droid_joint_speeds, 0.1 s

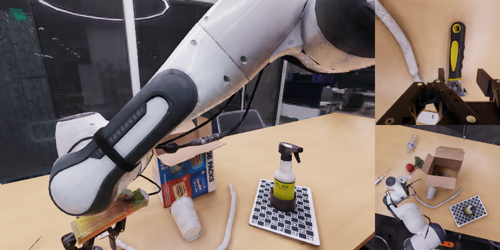R joints 35 41 13 -94 -10 134 30, 462 503 82, -4 1 -100, -37 93 2, 50. Camera 70 440 512, 88 -38 -30, -40 -92 -2

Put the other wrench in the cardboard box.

[-0.01, 0.02, 0.02, 0.05, -0.03, -0.07, -0.01, 0.44]
